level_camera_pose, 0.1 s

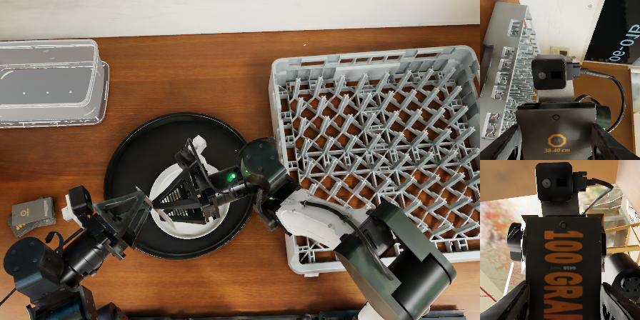R -143 657 175, -93 -3 -36, 2 99 -14, 48. L -183 658 184, 68 9 73, 0 -99 12, 49. Camera 900, -2 93 37, 100 2 0
R464664294407497464502599486048 L454665296568509573500401512049

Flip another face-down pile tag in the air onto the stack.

R464664294407497464502599486044 L454665296568509573500401512046
